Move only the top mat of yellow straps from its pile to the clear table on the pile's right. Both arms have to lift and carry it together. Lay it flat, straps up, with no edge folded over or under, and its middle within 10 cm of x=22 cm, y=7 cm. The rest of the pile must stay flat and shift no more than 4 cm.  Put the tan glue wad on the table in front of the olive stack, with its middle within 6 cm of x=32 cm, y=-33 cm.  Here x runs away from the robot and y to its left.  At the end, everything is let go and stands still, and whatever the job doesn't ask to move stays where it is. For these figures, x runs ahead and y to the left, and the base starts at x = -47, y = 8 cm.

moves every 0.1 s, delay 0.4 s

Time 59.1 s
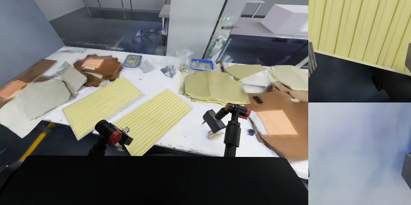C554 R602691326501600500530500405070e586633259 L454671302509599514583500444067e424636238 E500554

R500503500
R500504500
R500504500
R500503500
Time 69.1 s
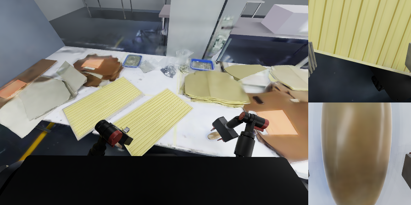C554 R615690312502600501529500404070e592635248 L454671302509599514583500444067e424636238 E500554

R500504500
R500504500
R499503500
R499503500
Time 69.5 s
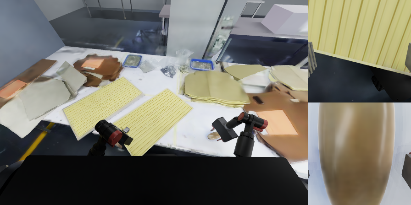C554 R615692312502600501529500404070e592635248 L454671302509599514583500444067e424636238 E500554

R500503499
R500503500
R500504500
R500503500
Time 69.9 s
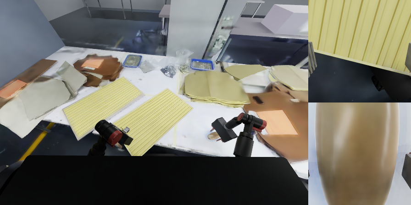C554 R615693312502600501529500404070e591635247 L454671302509599514583500444067e424636238 E500554

R500501500500500501495
R500500500500500501495
R500501500500500500491
R500501500500500500491
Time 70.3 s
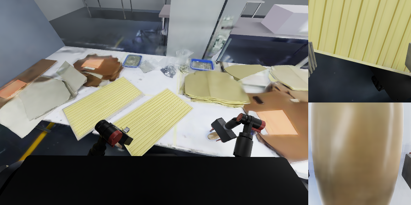C554 R615695312502600501529500404070e591636247 L454671302509599514583500444067e424636238 E500554

R500500500500500500491
R500500500500500500491
R500500500500500500491
R500500499500500500491
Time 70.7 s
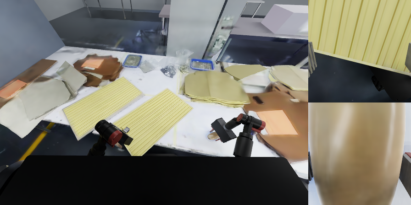C554 R614695312501600501529500404062e591636247 L454671302509599514583500444067e424636238 E500554

R500500500500500500491
R500500500500500500491
R500500500500500500491
R500500500500500500491
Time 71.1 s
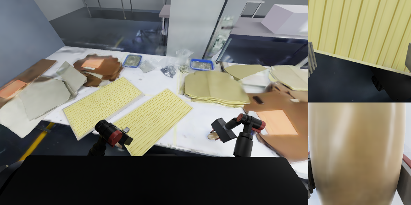C554 R614695312501600501529500404050e591636247 L454671302509599514583500444067e424636238 E500554

R500500500500500500491
R500500500500500500495
R500500500500500500495
R500500500500500500495
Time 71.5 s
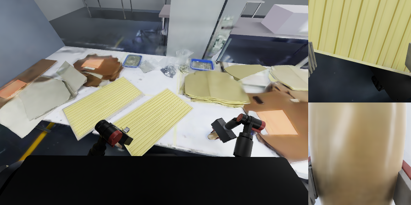C554 R614695312501600500529500404043e591636247 L454671302509599514583500444067e424636238 E500554

R500501500500500500506
hold
hold
R500495503
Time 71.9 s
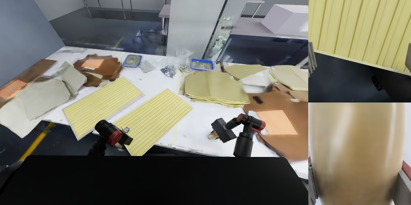C554 R614695312501600500529500404042e591636247 L454671302509599514583500444067e424636238 E500554

R500490507
R499489508
R499488508
R499488508
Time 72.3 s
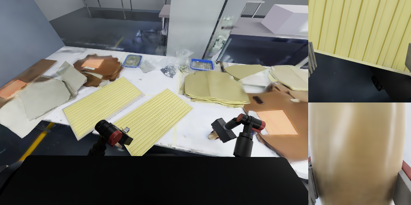C554 R614695312500600500529500404042e591635247 L454671302509599514583500444067e424636238 E500554

R500489509
R500489509
R499491507
R499495509
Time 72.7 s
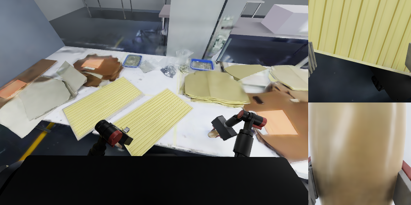C554 R614690315500600500529500404042e592635251 L454671302509599514583500444067e424636238 E500554

R499498512
R499498514
R499498514
R499497515
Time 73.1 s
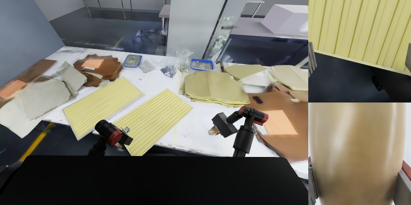C554 R614686318500600500529500404042e592634255 L454671302509599514583500444067e424636238 E500554

R499497515
R499498515
R499498514
R499499514
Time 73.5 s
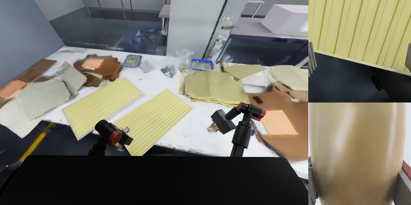C554 R613685324500600500529500404042e592633260 L454671302509599514583500444067e424636238 E500554

R499500515
R499500515
R499500514
R499500514
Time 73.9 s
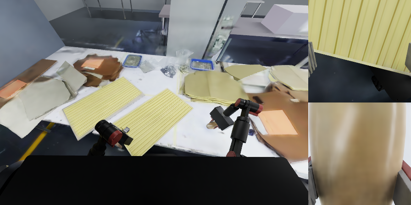C554 R613684330500600500529500404042e593631266 L454671302509599514583500444067e424636238 E500554

R499501515
R499501515
R499500515
R499501514
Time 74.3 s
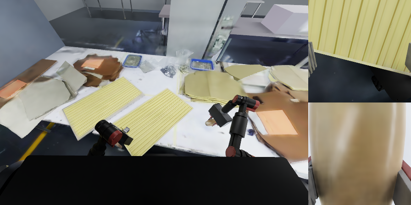C554 R612685335500600500529500404042e593628271 L454671302509599514583500444067e424636238 E500554

R499503514
R499504514
R499504514
R499504514
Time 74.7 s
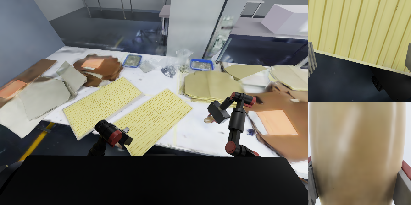C554 R612685342500600500529500404042e593626276 L454671302509599514583500444067e424636238 E500554

R499504513
R500503512
R500503511
R499504509
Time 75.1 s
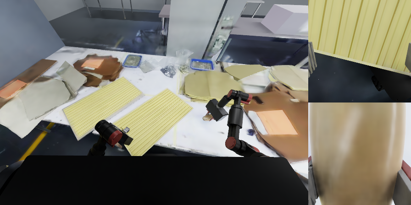C554 R611687347500600500529500404042e594623280 L454671302509599514583500444067e424636238 E500554

R499505508
R500505506
R500504506
R500504505
